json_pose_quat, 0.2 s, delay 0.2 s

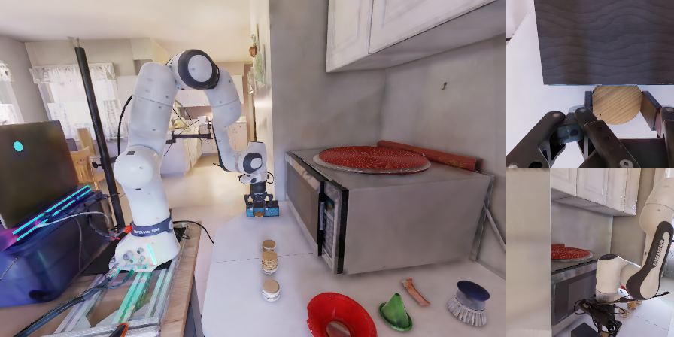R 383 248 39, -1 -4 -100, 100 -7 -1, 50. Camera 320 -645 523, 5 96 -28, 100 -6 -5
{"arm": {"position": [0.383, 0.248, 0.039], "rotation": [0.011, 0.732, 0.681, -0.019], "gripper": 0.050}}

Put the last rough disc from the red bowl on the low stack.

{"arm": {"position": [0.382, 0.260, 0.038], "rotation": [0.002, 0.732, 0.681, -0.004], "gripper": 0.035}}
